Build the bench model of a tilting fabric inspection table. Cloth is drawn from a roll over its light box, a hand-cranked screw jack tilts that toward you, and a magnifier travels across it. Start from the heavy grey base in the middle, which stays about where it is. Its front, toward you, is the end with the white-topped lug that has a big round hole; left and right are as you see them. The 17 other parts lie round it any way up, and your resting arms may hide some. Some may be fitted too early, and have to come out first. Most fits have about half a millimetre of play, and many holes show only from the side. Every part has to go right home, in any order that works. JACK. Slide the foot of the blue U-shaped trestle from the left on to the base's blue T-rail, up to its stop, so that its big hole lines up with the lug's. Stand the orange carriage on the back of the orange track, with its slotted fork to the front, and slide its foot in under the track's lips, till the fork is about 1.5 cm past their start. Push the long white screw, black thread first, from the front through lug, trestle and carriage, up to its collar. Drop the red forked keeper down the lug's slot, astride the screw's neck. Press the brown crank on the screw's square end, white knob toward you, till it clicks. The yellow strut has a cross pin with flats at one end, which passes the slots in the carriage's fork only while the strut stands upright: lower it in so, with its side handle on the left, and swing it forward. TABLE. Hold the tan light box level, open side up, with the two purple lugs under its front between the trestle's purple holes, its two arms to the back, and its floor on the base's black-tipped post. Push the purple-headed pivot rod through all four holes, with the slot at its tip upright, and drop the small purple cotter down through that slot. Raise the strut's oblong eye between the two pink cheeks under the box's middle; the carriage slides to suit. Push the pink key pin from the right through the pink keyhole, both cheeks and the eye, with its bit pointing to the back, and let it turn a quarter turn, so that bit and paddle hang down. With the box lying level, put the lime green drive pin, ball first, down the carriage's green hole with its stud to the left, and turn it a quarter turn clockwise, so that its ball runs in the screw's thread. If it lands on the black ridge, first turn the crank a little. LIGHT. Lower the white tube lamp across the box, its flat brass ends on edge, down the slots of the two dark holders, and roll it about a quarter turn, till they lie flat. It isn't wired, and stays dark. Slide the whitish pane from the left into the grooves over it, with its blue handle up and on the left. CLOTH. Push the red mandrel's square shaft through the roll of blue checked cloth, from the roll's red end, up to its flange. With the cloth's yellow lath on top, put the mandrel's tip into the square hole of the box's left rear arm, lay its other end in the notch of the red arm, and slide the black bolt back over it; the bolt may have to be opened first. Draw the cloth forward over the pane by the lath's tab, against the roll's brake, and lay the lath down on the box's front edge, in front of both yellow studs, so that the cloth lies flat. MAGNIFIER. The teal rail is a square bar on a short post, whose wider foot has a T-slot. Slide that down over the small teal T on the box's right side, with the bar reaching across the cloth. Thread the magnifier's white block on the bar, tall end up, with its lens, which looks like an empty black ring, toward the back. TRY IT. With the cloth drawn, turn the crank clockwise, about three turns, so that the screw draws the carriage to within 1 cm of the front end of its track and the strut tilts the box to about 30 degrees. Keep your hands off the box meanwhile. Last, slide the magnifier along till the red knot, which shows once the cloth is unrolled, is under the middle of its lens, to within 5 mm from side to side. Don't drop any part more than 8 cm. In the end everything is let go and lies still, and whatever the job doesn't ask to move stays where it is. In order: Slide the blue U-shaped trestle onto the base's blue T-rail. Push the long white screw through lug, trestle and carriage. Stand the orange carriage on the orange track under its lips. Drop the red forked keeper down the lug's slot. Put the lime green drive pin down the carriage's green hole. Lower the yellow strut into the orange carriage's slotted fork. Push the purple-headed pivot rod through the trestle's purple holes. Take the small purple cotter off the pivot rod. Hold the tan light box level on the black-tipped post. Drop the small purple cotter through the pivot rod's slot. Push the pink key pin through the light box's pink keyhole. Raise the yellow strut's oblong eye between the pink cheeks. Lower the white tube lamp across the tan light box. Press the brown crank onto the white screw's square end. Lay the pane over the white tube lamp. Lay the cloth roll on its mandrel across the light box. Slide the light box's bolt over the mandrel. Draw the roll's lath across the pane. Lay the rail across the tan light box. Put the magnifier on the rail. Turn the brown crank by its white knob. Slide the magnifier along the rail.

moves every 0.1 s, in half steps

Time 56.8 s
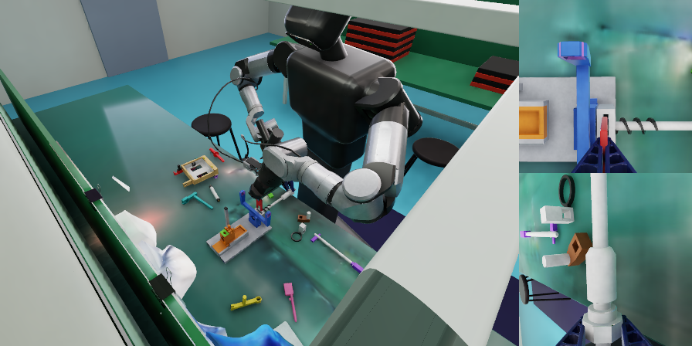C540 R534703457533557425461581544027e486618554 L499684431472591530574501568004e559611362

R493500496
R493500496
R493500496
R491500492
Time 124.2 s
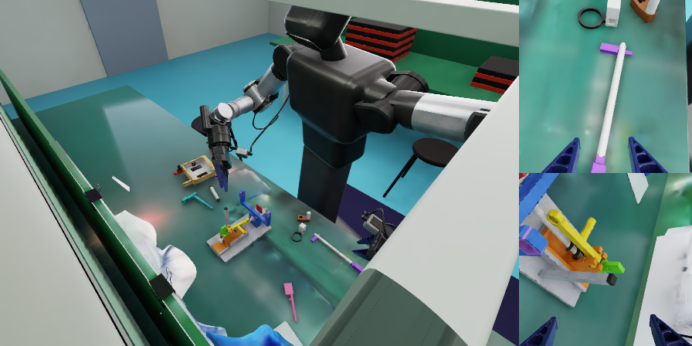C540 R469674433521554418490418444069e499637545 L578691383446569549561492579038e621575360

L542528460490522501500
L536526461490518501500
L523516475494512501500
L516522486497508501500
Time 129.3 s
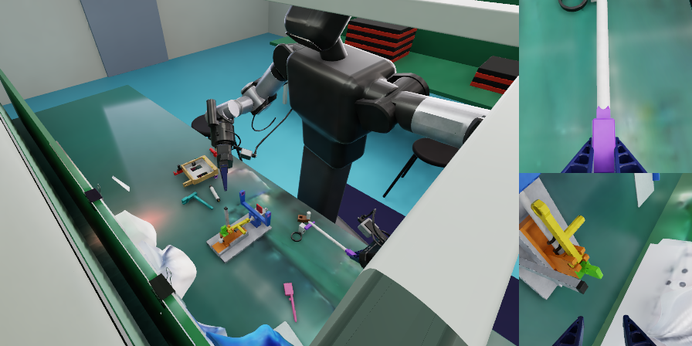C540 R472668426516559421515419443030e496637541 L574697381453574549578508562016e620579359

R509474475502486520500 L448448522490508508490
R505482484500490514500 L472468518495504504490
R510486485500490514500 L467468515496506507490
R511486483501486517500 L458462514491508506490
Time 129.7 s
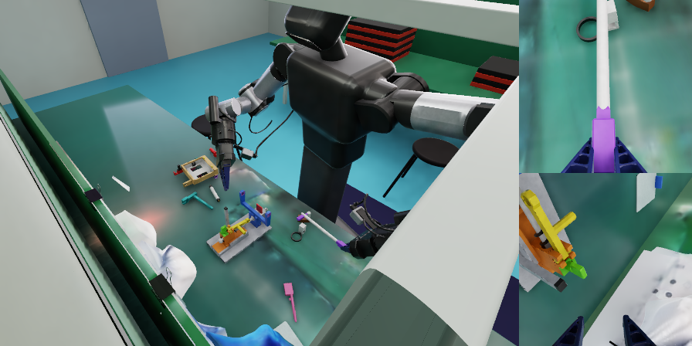C540 R473664422515561423529422444030e493637537 L565689384452575546580515558016e617571359

R514480478502484520500e490504470 L444452517491508511490
R507488485501490513500e499510476 L463468514495506508490
R509484482500490512500 L461474509496508507490
R509484482501488517500 L446468506492510509490
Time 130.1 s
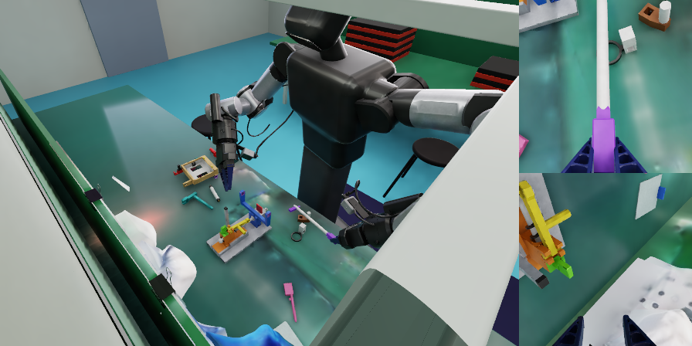C540 R475662419515564425542427446030e492637533 L556682386450574545582523553016e614566359

R514482478499486521500 L435460506491512514490
R510490485499490513500 L458474506495508508490
R512490484499490513500 L455482500495508508490
R513486480500488519500e495504478 L441480500494510513490
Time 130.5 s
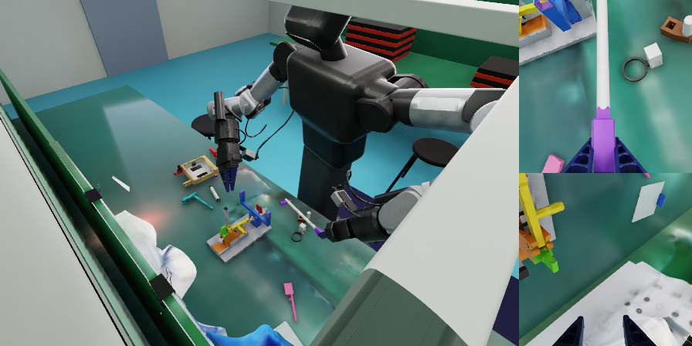C540 R477659415513566426555433450030e489637530 L546677387448572546583531546016e613566358

R517484477499486521500e494502475 L427476499494512517490
R511488486499492513500 L452486498495508511490
R511490486499492513500 L449492494495506511490
R515488481498488518500 L438494494494508513490
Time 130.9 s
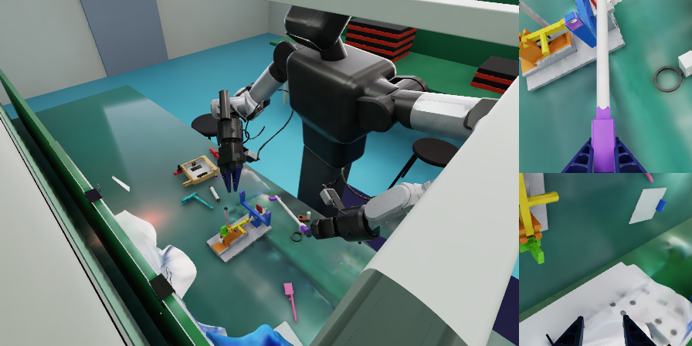C540 R479657412510566426566440455030e488637527 L534674386445569546583540539016e615572357

R517484477497486519500 L424490492494508517490
R511490486499490513500 L450494497497506512490
R513490487499490513500 L452500498496504514490
R513488483497488519500 L438504496493504519490
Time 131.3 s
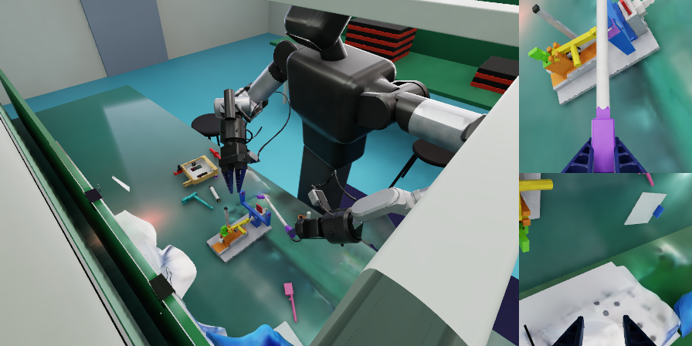C540 R482655409508567426576448462030e487636524 L521674386439564546579551534016e614582356

R517486480496486521500 L429502495493504522490
R513492487497492512500 L457502497497502512490
R514490485496490517500 L456502498492502516490
R520486480496484526500 L439502499487502527490
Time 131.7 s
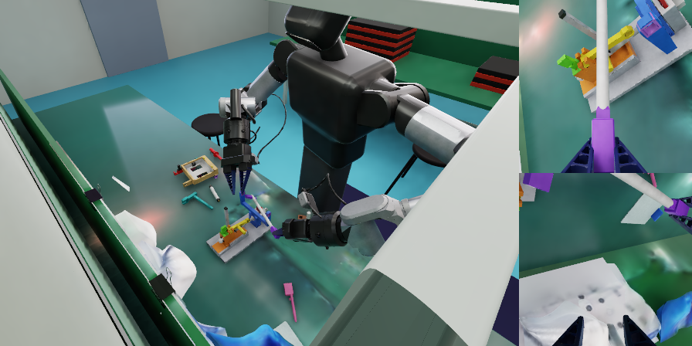C540 R484653405505566425586459470030e486636522 L509674385431558544572564528016e612593356

R518486483495488518500 L452500500492500521490e504558509
R520486484494486520500e506506487 L465500499491500522490e513558517
R522484481493482529500e506506487 L458494502487502532490
R528484482491480530500 L466494502487502532490
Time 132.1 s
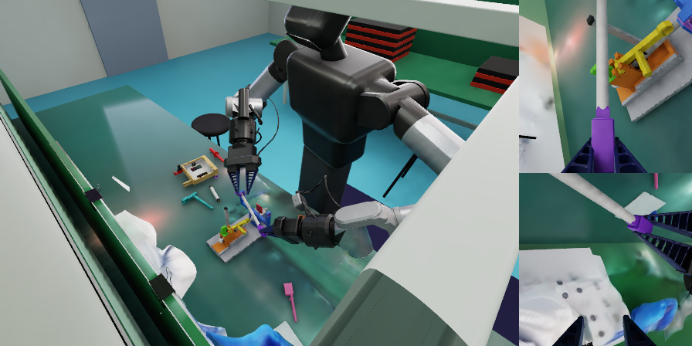C540 R488650402502563422595475482030e486636520 L500673386421546541557580520016e614607360

R527484484490480531500 L475490498486504534490
R523488491490480531500 L488486497489506533490
R525488494490480531500 L498484492491506532490
R521492501491480530500 L508484488491510532490
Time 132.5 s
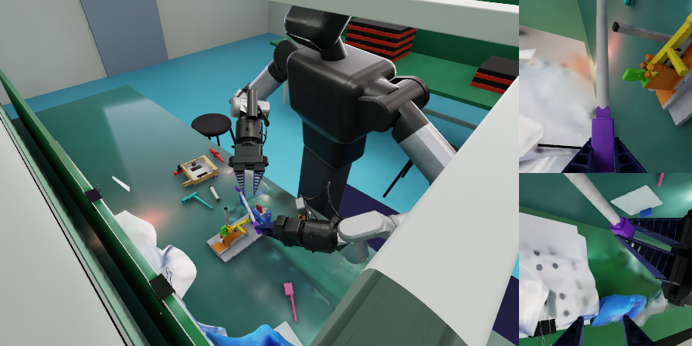C540 R493647400500557418600497498030e486635522 L498669387415528544535593509016e618623371

R523492505489478529500 L514484485491512532490
R517494513488476526500e502496537 L521484482494512532490
R518496521488474526500e499490542 L526486481496514533490
R509498527491474522500 L534488479496514533490
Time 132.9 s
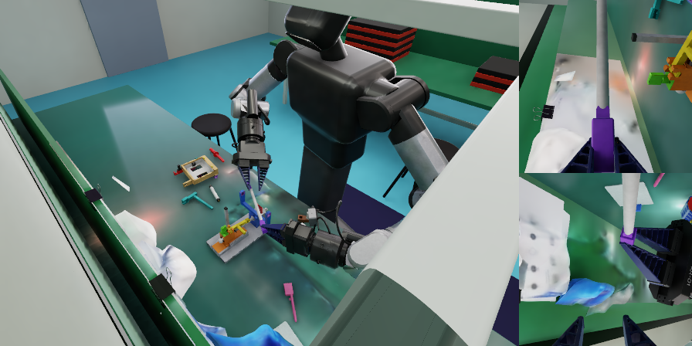C540 R497645403505550413597518516030e484632529 L503666385416509553511599501016e617632379

R509502534493472522500 L537488476497514534490
R501502536499470521500 L521496482500506519490
R500504538503468518500 L503500488
R493502533505468518500
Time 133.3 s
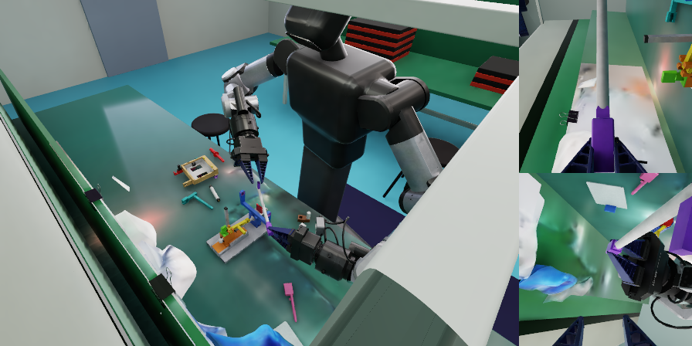C540 R499645410519550416587531539030e476619537 L506665382417500556500600500016e613635380

R492506531511468516500e466438505
R488504526514470516500e474456488
R489502521515470514500
R489500517515470514500
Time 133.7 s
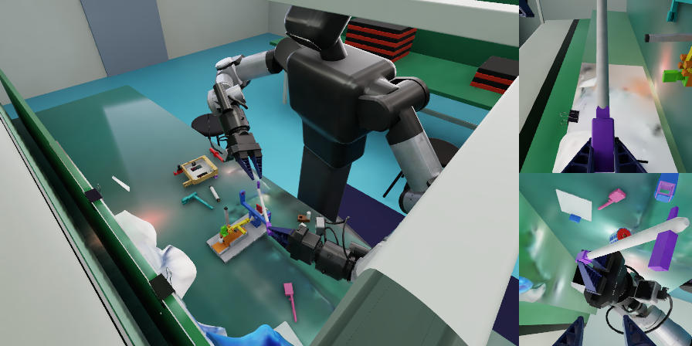C540 R498646416532561428571535561030e470609534 L506664382417500556500600500016e613635380

R489500514515470514500
R492500509517470513500
R493500507519472512500
R494498506519470512500
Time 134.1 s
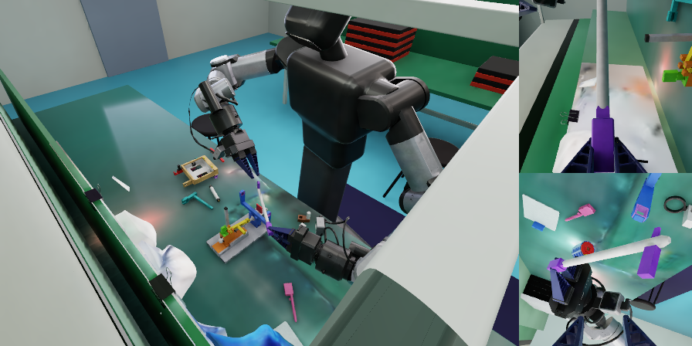C540 R497647419541573445551531580030e466604524 L506664382417500556500600500016e613635380

R494500506519470512500
R493500503517470511500
R492500505517468511500
R493500503520468510500
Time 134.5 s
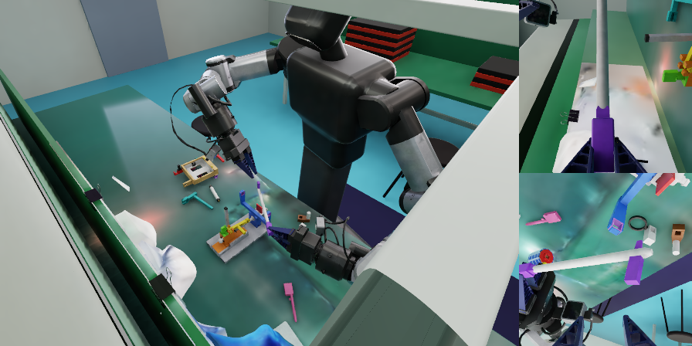C540 R496647421545583466528523593030e464599509 L506664382417500556500600500016e613635380

R494500501518470509500
R493500503516470508500e512484422
R492502505517468506500
R493500503518468505500
